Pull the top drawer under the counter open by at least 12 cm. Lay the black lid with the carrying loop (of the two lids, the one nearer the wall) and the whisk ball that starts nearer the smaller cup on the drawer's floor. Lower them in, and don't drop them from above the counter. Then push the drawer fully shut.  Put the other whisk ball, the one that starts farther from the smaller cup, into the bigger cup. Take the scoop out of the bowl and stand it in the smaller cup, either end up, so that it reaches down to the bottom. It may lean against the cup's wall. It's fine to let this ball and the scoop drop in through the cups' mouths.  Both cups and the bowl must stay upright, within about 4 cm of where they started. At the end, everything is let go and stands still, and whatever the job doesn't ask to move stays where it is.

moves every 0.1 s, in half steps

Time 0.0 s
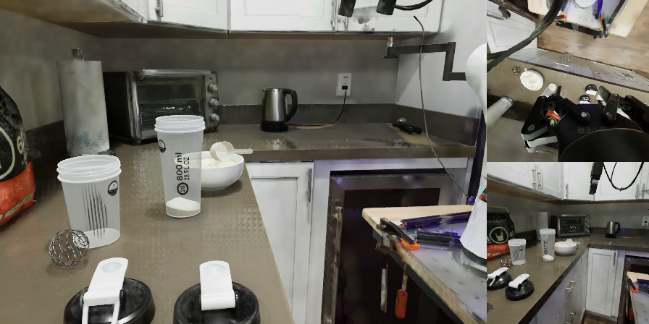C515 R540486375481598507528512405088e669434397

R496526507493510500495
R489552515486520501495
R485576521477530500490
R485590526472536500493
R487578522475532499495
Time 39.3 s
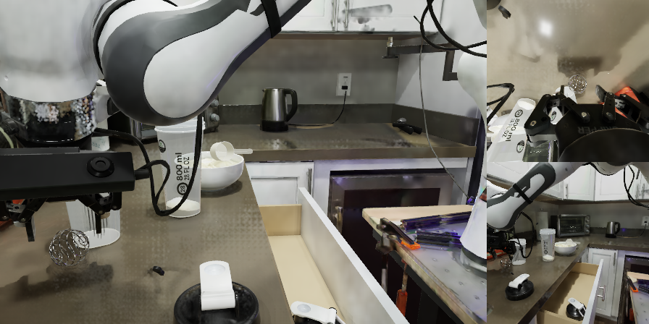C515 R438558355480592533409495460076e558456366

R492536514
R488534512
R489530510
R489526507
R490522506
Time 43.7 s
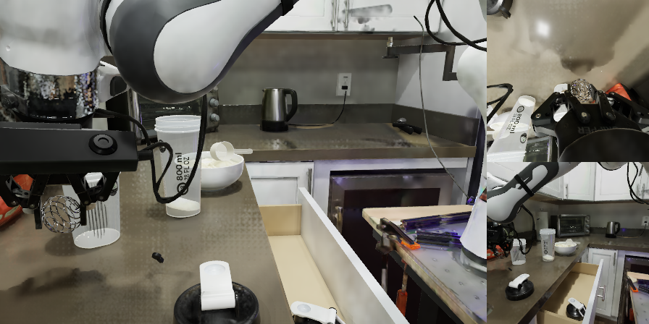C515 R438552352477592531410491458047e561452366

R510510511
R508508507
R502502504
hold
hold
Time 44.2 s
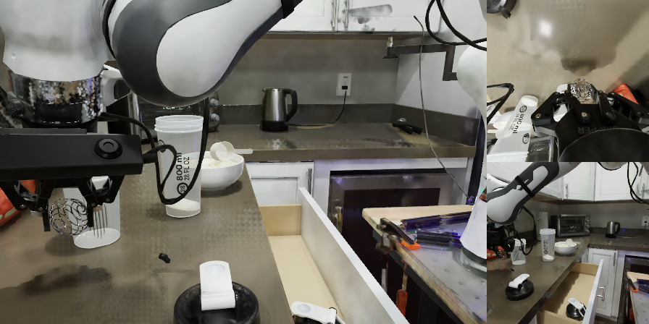C515 R440553353479592533409494459047e561452366

R497498498
R495498497
R496500495
R496500495
R498502496
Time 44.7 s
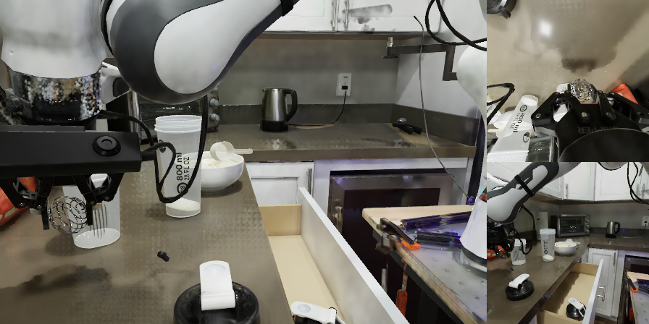C515 R439552353479592533409493459047e561452366

R498504496
R498504499
R498504499
R498504499
hold
hold
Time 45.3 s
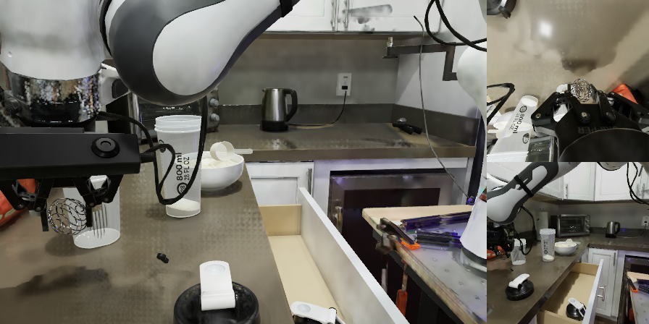C515 R439553353479592532409494459047e561452366

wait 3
R527500505499494497490
R557502510496488495490
R585504517495484493490
R606500525491480492490
R620494529491478492490
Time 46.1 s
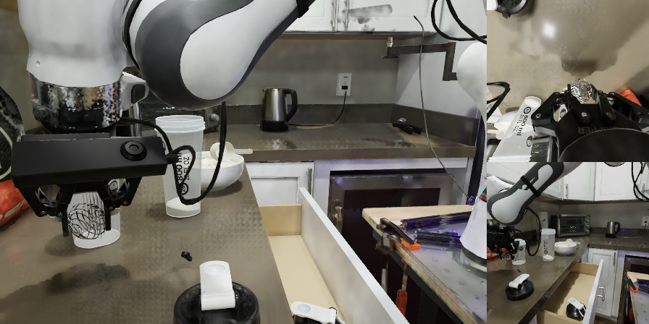C515 R446555355481593531411497454047e565448368

R601490522491482495490
R599490533491482495490
R596492542490480494490
R600496554490478494490
R583494544491482495490
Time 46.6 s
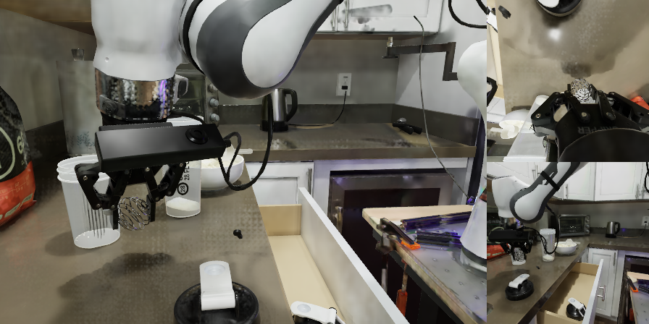C515 R460556362483595526415500447047e573438373

R588494544489482496490
R590494544489480496490
R596496549487478495490
R582494539490482497490
R583492540490482497490
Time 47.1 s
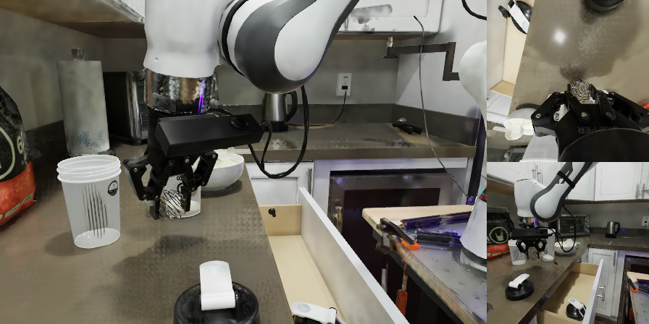C515 R471556373485597522420501440047e580432380

R588492540489480496490
R594494546489478496490
R578494537490482497490
R582492539490482497490
R585494541490482497490
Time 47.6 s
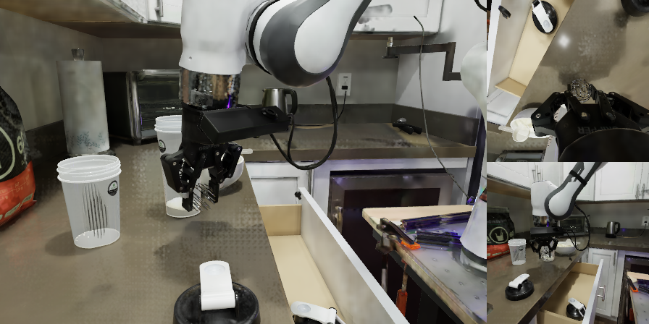C515 R482557382489598517426503433047e586427385

R591494546490480497490
R577494536491482499490
R579492539491482499490
R581492543491480499490
R589494550490478497490
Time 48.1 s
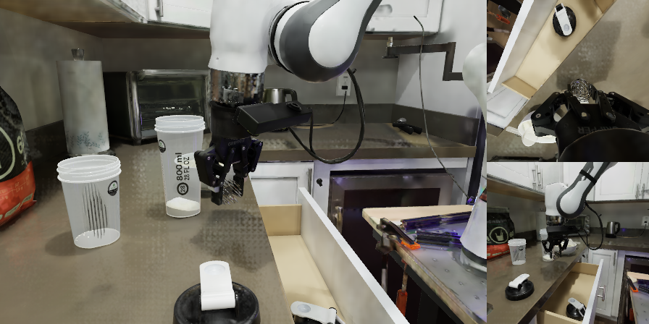C515 R493558391492599512432504427047e593424389

R574494539493484500490
R576492540493482500490
R580494542491482499490
R587496549491480499490
R573494538493484500490
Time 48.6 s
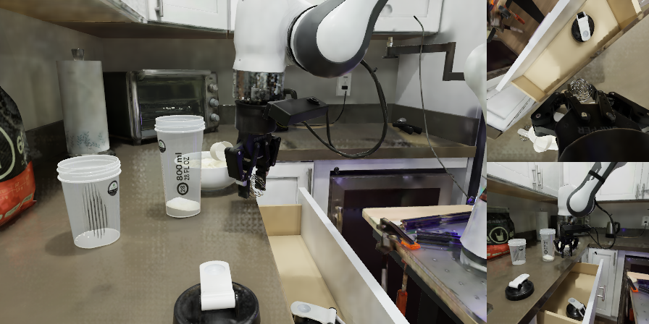C515 R504559401496600508439504421047e600422393

R573494541493482500490
R576494540493480500490
R586496548491480499490
R572494535493484500490
R572506535491484499490
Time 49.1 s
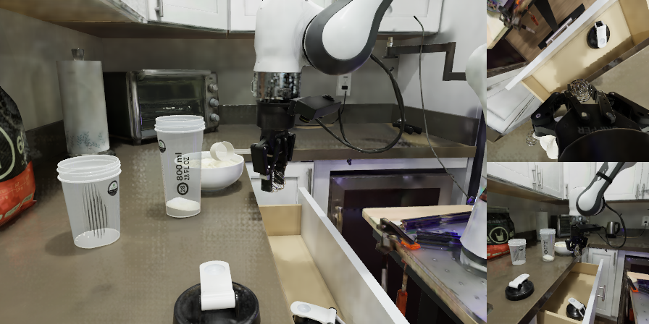C515 R515559412499600504446502416047e606420396

R575518535492482498490
R579528539493480496490
R562552529494484499490
R542570515496488502490
R524588502498492503490
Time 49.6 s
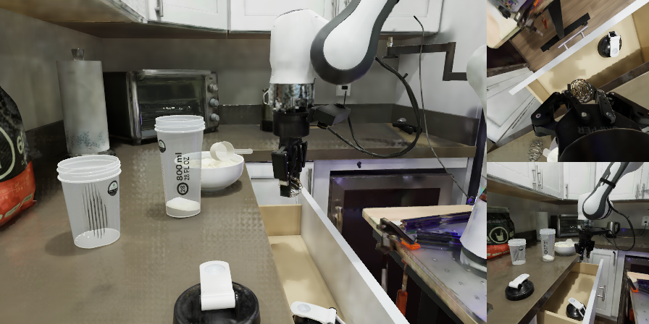C515 R524566418501600499452500412047e605421398

R515576497501494503490
R506582497
R501588494
R498596492502496504490
R500578493503496502490
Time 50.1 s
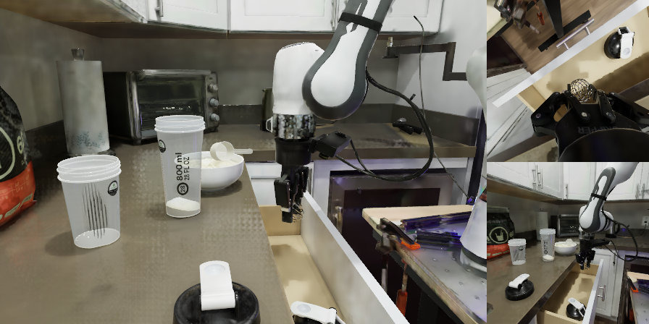C515 R525581418501600499453499412047e591425396

R498582496503494502490
R496586500
R495590501
R497576505
R498570503
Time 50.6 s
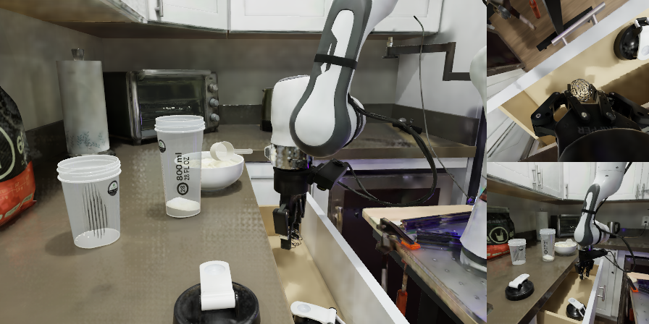C515 R525596418501600499453500411047e576433395

R495558501
R496550500
R496542500
R497534501
R498526499
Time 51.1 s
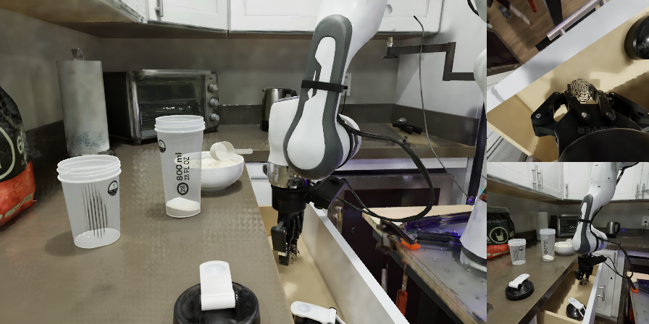C515 R524605418502600499454500411047e567440398

R498522499
R499516497
R499516497
R499516497
R499512497
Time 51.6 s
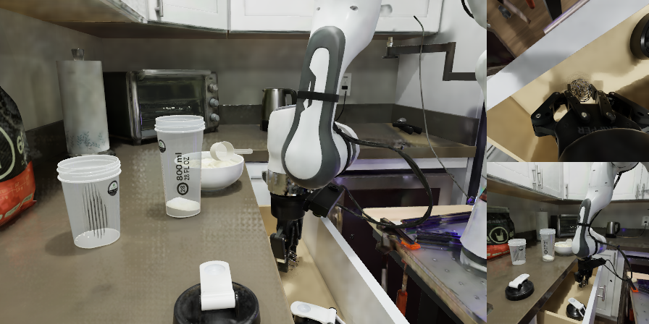C515 R523609418502600499454500411047e564443399

R501508498501498503523
R501502498500498504523
R501498498501498505523
R501494498501498505516
R502494497501498505506
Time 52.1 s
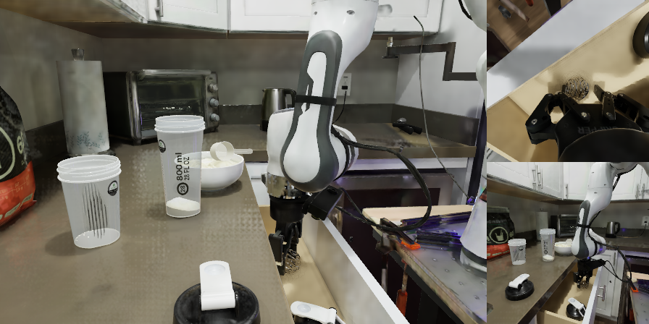C515 R523610418501600500454500411070e563444400

R505494496
R508496498
R508496498
R505496499
R503494499
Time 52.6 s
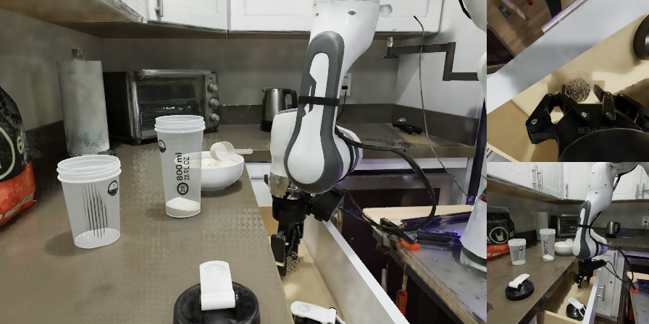C515 R524610418500600500454500411070e563444401

R500494500
R498494499
R498494499
R498494499
R501496498
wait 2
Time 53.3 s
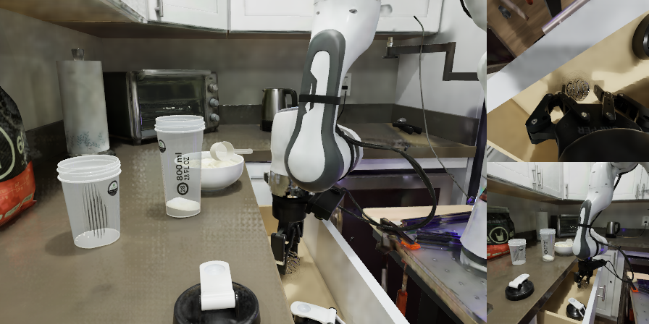C515 R523609418499600500454500411070e565443400

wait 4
R500470500
R500440500
R500394500
R501358498
R506338497
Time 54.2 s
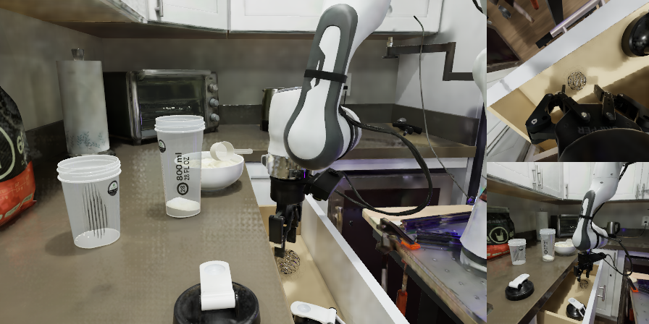C515 R522597419500600500455500411070e574435397

R514332496
R539368516500490500485
R559406537503478502485
R561448543504478500488
R565476552506472501480
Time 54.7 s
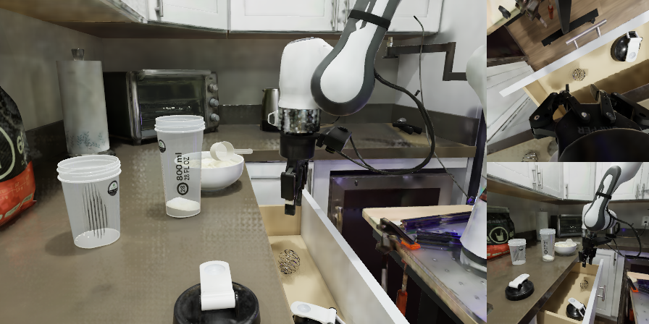C515 R528577423498600501463500407053e597423398

R565488559506468501482
R562494569508464502485
R561494578509462505478
R560492579509462508483
R558490576509462508486
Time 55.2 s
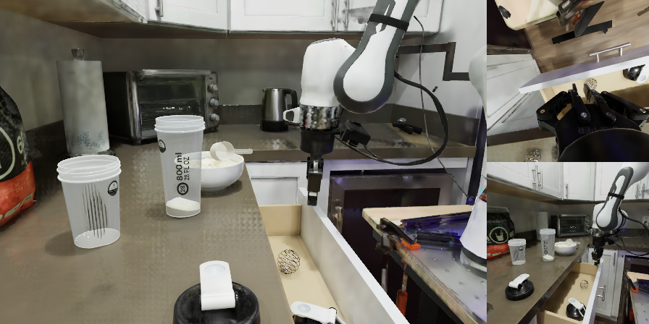C515 R540576435497600504483503401021e604421402

R558494576509460508478
R557498577509458508482
R548502568509462508482
R536526561512472512487
R524550554519482511500
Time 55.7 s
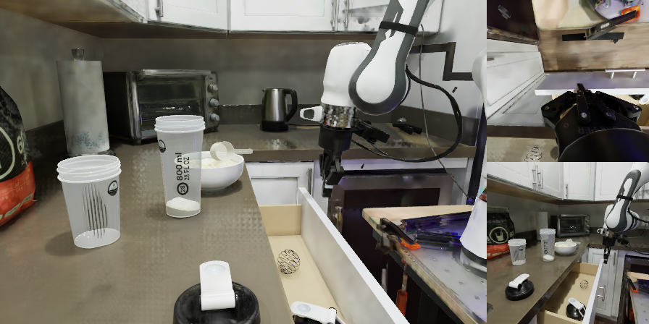C515 R550577446492599506504506400001e608421405

R512548542515488514500e420524534
R513562545517492510500e412534562
R509576540515496511500e402548591
R500590532512498514500e393564616
R482578515506498513500e407560603
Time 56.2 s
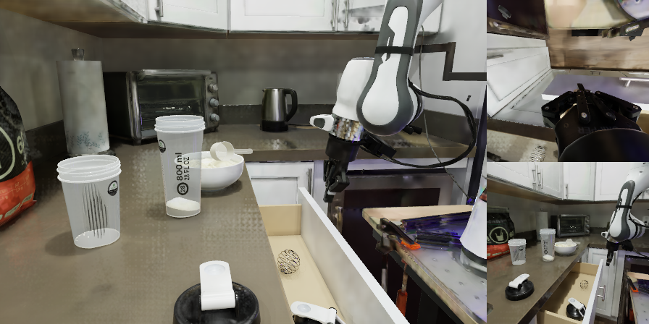C515 R553584452485598515506516402000e598425411

R465560505503498511500
R448538502502498508500
R440522507502498508500
R433512507502498508500
R431510506503498511500
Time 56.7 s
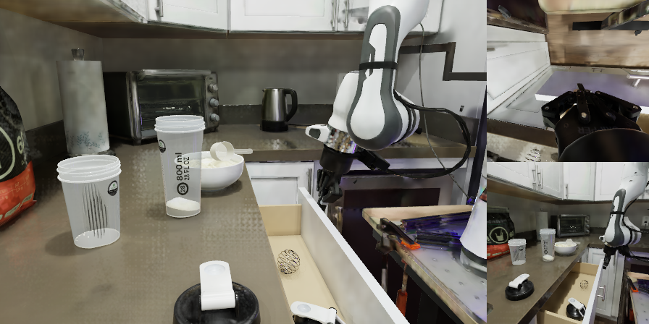C515 R547589452481597516507517402000e590430418

R419510504504500514500
R401510500504500516500
R381510497503500518500
R368510497504500521500
R360510494503500523500
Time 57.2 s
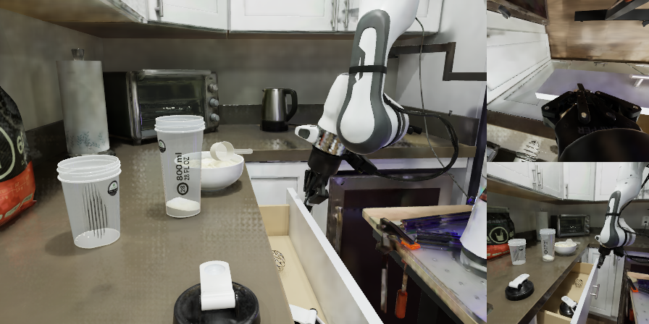C515 R537589451475595517507519402000e586432419

R360510494503500523500
R361510495503502523500
R364508495503502523500
R371508494504502521500
R382508496502502520500
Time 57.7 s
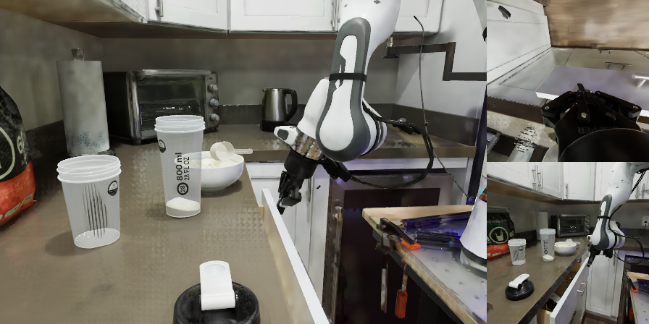C515 R519589450466592518506522403000e579437421

R395508497503502518500
R418508498501502514500
R429508498502504513500
R437510498500504512500
R441510498500504512500
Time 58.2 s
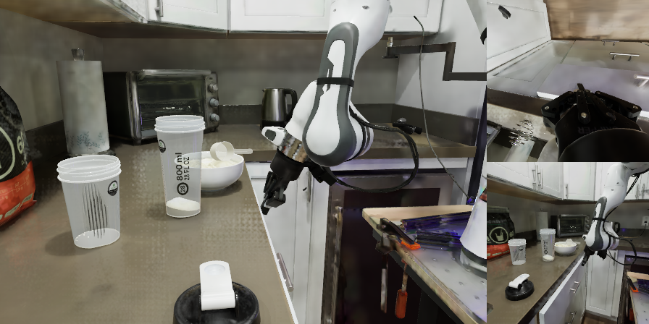C515 R510589449462590519506523403000e576439421

R444510497500502512500
R444510497501502510500
R444510497501502510500e466528499
R442508496501502510500
R446508496501502510500
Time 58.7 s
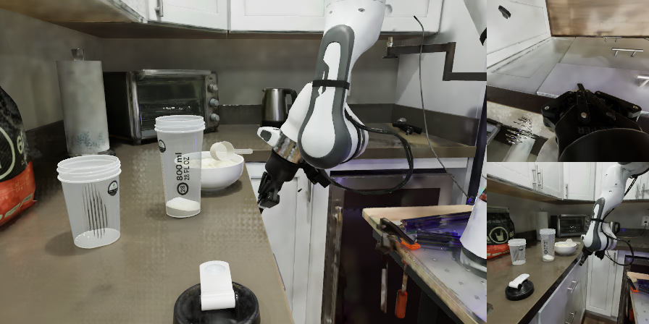C515 R507589449460590520505523403000e574441421

R453508498501502510500
R459508499501502510500
R463510499500502507500
R466510499500502507500
R468510500500500507500
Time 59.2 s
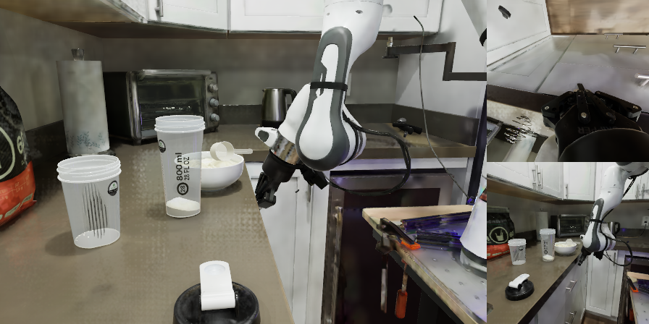C515 R504589449459589520503524403000e573442421

R469508501501500505500
R475508499
R475504499
R476500498
R476498498
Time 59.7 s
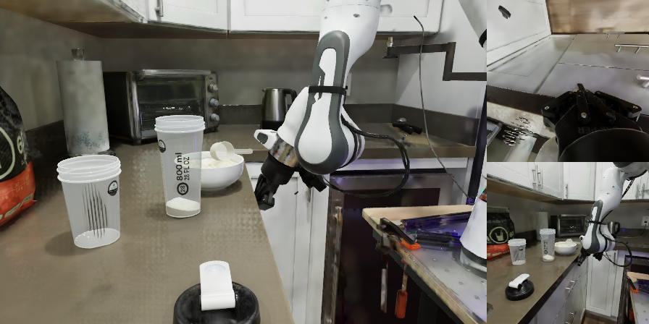C515 R504591449459589521503524403000e572443421

R476498498
R476498498
R476498498
R476498498
R476498498
R476498498
R504498500497498498500
R536496502494498494500
R560468505490498485500
R583438505486500476500
R577390503485500470500
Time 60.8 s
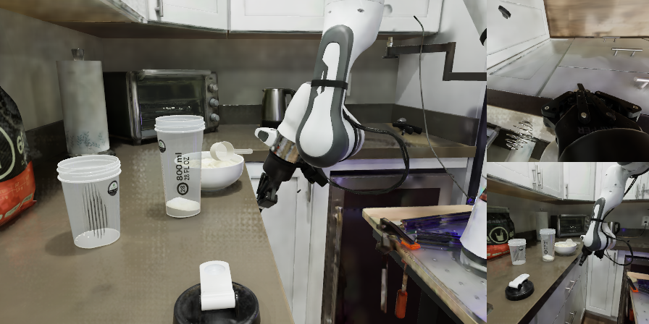C515 R507589451463591517504520402000e576439420

R563348495487500471500
R550338497488498472500
R547344500490498473500
R545384522494484475540
R541422545495470476540
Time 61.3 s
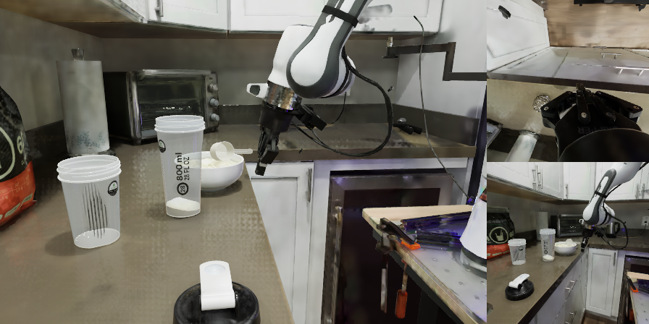C515 R509563453475596511511514402008e596424406

R531456567497456477540
R518478580497450477540
R496486581495448476540
R477488579494448478540
R479498555494462483534
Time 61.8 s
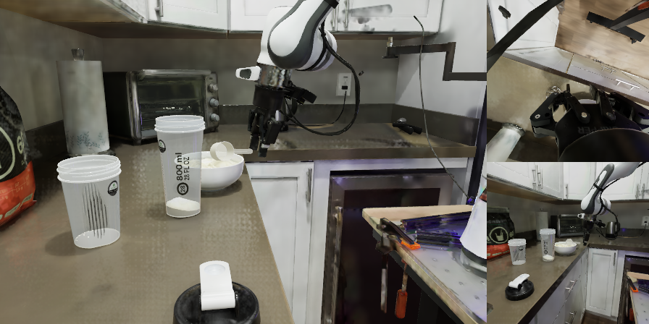C515 R507554467483598506539513409056e597424408

R473500554495462481525
R470500555496458479515
R481502544497466482505
R468498546497462482500
R463496543496458479500
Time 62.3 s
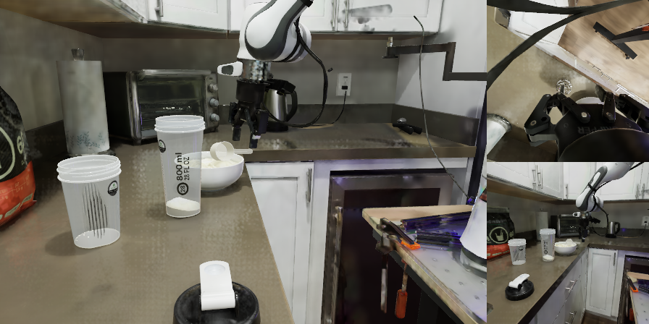C515 R498552475489599503559509420076e591428414

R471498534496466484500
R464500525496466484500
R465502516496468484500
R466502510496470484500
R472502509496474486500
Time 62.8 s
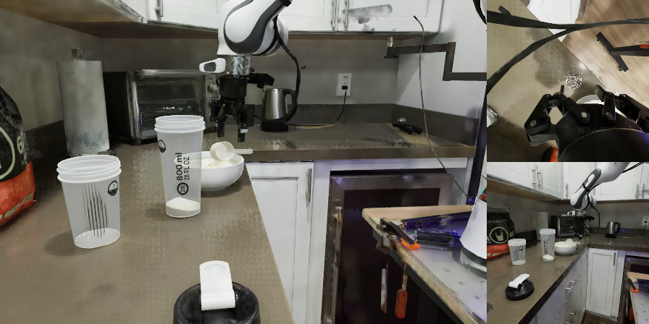C515 R489549478495600502573505432076e584433419

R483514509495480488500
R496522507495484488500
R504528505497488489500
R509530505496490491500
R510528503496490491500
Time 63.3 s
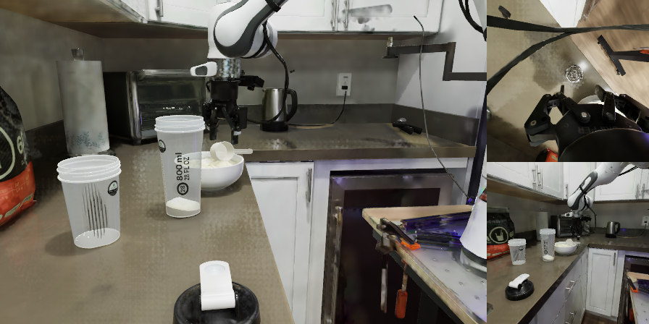C515 R485552479497600501578503437076e580436421

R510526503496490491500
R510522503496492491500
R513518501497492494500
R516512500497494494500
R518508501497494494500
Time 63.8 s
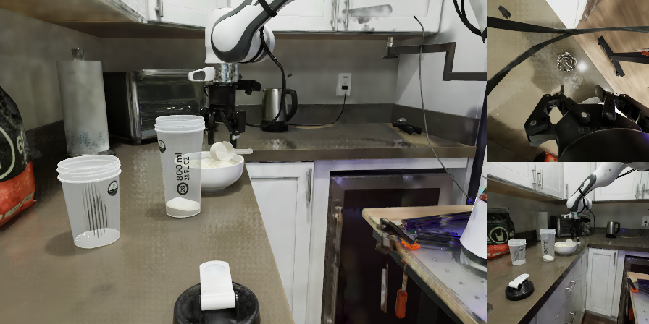C515 R484554479498600501579502439076e578438423

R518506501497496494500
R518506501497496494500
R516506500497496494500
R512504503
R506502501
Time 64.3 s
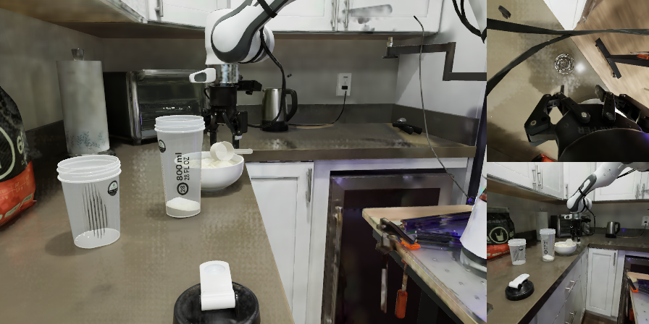C515 R486555479501600500580500441076e578438423

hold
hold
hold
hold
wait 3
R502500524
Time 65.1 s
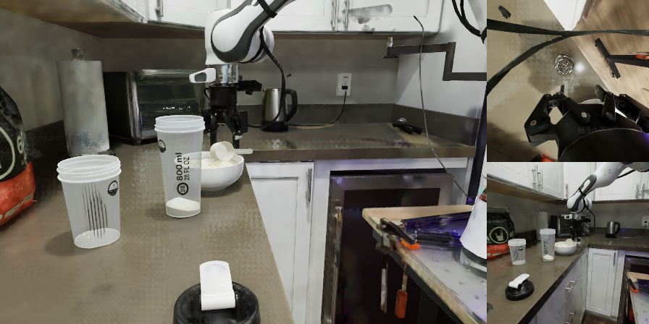C515 R486555480501600500581499441076e578439424

R499502548
R500502572
R498504587
R496506567
R494516554
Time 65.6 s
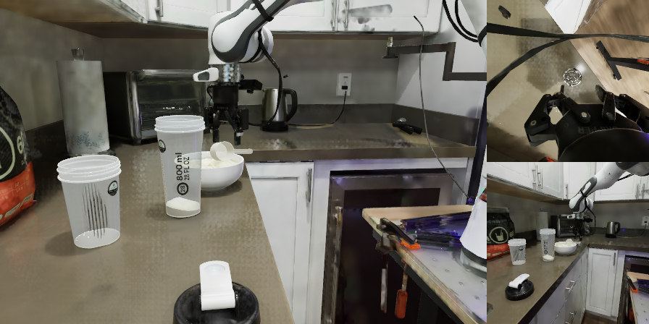C515 R487555491501600499580499440076e577442428

R493526544
R493536528
R495542520
R496540511
R494528510
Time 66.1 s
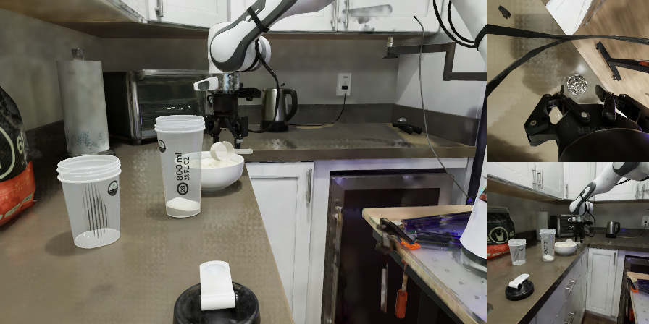C515 R487561494502600498580497441076e575446432

R492522509
R491518511504500505500
R491518511504500505500
R492516509504500505500
R495518509504500505500
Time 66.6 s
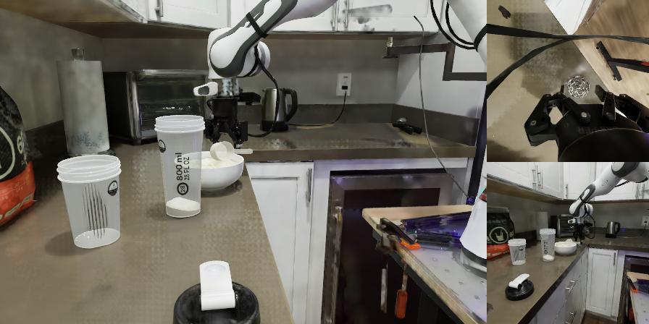C515 R486564494502600498580497441076e574448433

R495520509505500503500
R495518509
R496514507
R495508509
R495504509
